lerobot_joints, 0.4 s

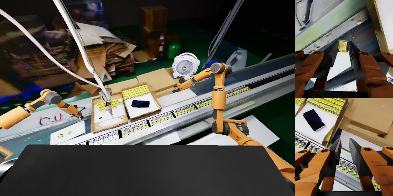R joints 142 -82 -90 -77 31 108 -40, 584 -219 339, 32 38 -87, 76 -65 0, 18. L joints -102 -42 123 -99 -47 80 -19, 440 553 160, 6 -4 -100, -17 -98 3, 24. Torso joints 22. Base. Camera 55 -2 921, 61 0 -79, 0 -100 1
{"right_j1.pos": 142.2, "right_j2.pos": -81.8, "right_j3.pos": -90.0, "right_j4.pos": -76.9, "right_j5.pos": 31.2, "right_j6.pos": 108.1, "right_j7.pos": -39.7, "right_grip.pos": 24, "left_j1.pos": -102.5, "left_j2.pos": -41.6, "left_j3.pos": 122.6, "left_j4.pos": -99.4, "left_j5.pos": -47.5, "left_j6.pos": 80.2, "left_j7.pos": -18.7, "left_grip.pos": 32, "t1.pos": 21.8, "forward.pos": 0.0, "left.pos": 0.0, "turn_left.pos": 0.0}

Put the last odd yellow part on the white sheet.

{"right_j1.pos": 142.2, "right_j2.pos": -81.8, "right_j3.pos": -90.0, "right_j4.pos": -77.0, "right_j5.pos": 31.2, "right_j6.pos": 108.1, "right_j7.pos": -39.7, "right_grip.pos": 26, "left_j1.pos": -86.1, "left_j2.pos": -36.0, "left_j3.pos": 113.5, "left_j4.pos": -107.5, "left_j5.pos": -45.8, "left_j6.pos": 75.6, "left_j7.pos": -10.6, "left_grip.pos": 26, "t1.pos": 21.8, "forward.pos": 0.0, "left.pos": 0.0, "turn_left.pos": 0.0}
